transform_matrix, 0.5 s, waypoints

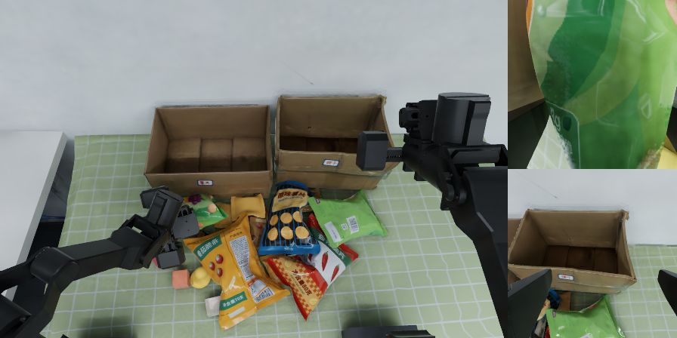R 353 -303 353, 75 -1 -66, -2 -100 0, 86. L 335 170 53, 58 1 -81, -80 -18 -57, 81. Camera 3 -29 878, 50 -2 -87, -4 -100 0
right matrix: 0.656 -0.019 0.755 0.353 -0.015 -1.000 -0.012 -0.303 0.755 -0.004 -0.656 0.353; gripper: 0.086
left matrix: 0.154 -0.800 0.581 0.335 -0.983 -0.181 0.011 0.170 0.097 -0.573 -0.814 0.053; gripper: 0.081

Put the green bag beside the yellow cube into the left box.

right matrix: 0.656 -0.019 0.755 0.353 -0.014 -1.000 -0.013 -0.304 0.755 -0.002 -0.656 0.353
left matrix: 0.151 -0.799 0.582 0.335 -0.984 -0.179 0.010 0.170 0.096 -0.574 -0.813 0.052; gripper: 0.069
